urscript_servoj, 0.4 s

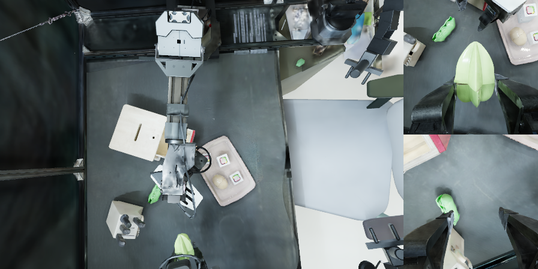R joints -8 36 -28 -3 74 -145, 83 79 101, 7 11 -99, -75 66 2, 56. L joints 11 -44 49 3 49 -5, 57 223 204, 14 -56 -82, -97 -24 0, 43. Camera -1 -1 810, -1 -12 -99, -100 7 0
servoj([-0.1364, 0.6367, -0.4864, -0.0545, 1.2855, -2.5223]) # right
rq_move(48) # right
servoj([0.1885, -0.7602, 0.8630, 0.0582, 0.8506, -0.0925]) # left
rq_move(97) # left

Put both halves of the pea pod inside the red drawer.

servoj([-0.2930, 0.7765, -0.6995, -0.0032, 1.3967, -2.8304]) # right
rq_move(49) # right
rq_move(136) # left
